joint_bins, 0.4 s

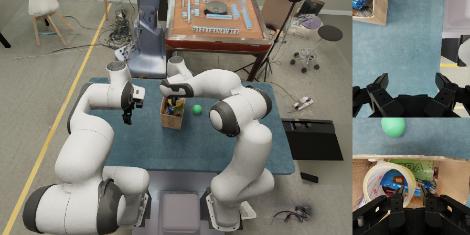R joints 13 20 16 -112 -6 131 82, 539 34 168, -2 0 -100, -100 8 2, 30. L joints 0 -40 0 -153 0 112 45, 330 250 313, -2 0 -100, -100 1 2, 85. Camera -199 33 1148, 53 -1 -85, 2 -100 3

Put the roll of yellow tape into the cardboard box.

129 128 127 128 128 128 128 106 128 128 128 128 128 128 128 255
